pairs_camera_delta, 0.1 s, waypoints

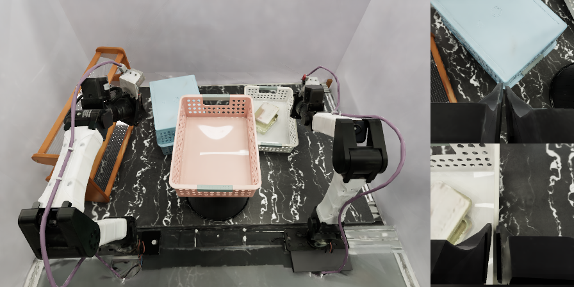R 325 -140 1021, 2 -41 91, 99 10 3, 7. L -226 -99 790, 42 -33 85, 88 38 -29, 0. Camera 864, -1 -57 -82

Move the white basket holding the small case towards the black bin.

R: position x=+0 y=+4 z=+15 rotation rx=-0.6 ry=+0.0 rz=+0.4 grip=-7 | L: position x=+0 y=+0 z=+0 rotation rx=+0.6 ry=+0.3 rz=+0.5 grip=+1
